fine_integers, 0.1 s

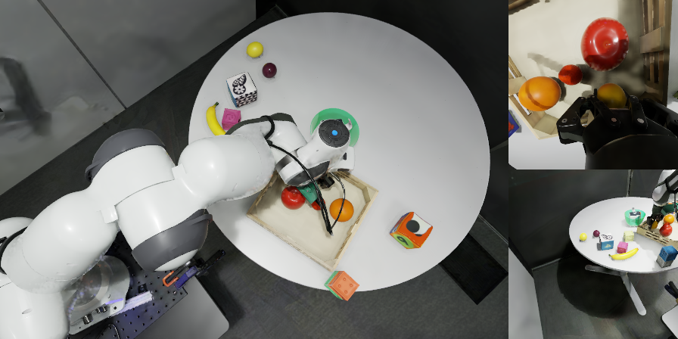R 662 -127 29, 0 0 -100, -1 100 0, 56. Camera 340 -255 1063, 18 24 -95, 78 -63 -1
66153,-12727,2925,-111,31370,74,5635

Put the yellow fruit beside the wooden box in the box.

66236,-12979,2445,-119,31353,2,1605
